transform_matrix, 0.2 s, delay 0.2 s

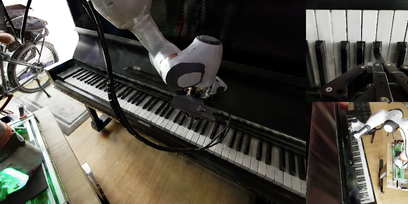R 582 -260 21, 1 -2 -100, -31 95 -2, 1. Camera 209 -469 530, 45 56 -70, 76 -65 -4
matrix: -0.952 -0.305 0.007 0.582 -0.305 0.952 -0.017 -0.260 -0.001 -0.018 -1.000 0.021; gripper: 0.001

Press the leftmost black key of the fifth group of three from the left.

matrix: -0.953 -0.304 -0.004 0.584 -0.304 0.953 0.003 -0.258 0.003 0.005 -1.000 0.015; gripper: 0.000
